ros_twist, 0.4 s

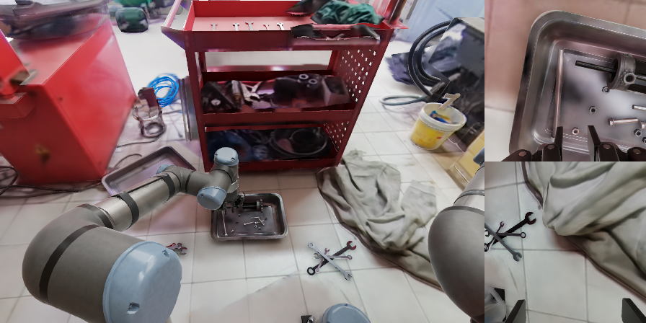R 223 -717 271, 0 38 -93, 0 -93 -38, 88. L 424 13 111, -1 0 -100, 24 -97 -1, 27. Camera -106 -15 959, 69 -3 -73, -3 -100 1

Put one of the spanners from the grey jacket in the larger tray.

right_twist: {linear: {x: 0.000, y: 0.000, z: 0.000}, angular: {x: 0.00, y: 0.00, z: 0.00}}
right_gripper: {position: 0.088}
left_twist: {linear: {x: -0.016, y: -0.149, z: 0.098}, angular: {x: 0.00, y: 0.01, z: 0.55}}
left_gripper: {position: 0.025}
